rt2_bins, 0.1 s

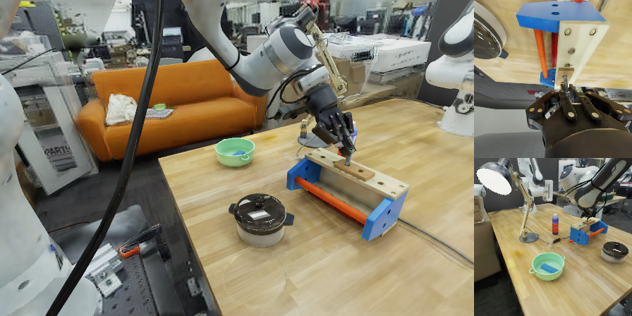R 662 -31 172, 5 -67 -74, 100 5 2, 18. Camera 160 -330 457, 45 75 -49, 84 -54 -5

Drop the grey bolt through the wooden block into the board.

0 128 128 128 128 128 128 255
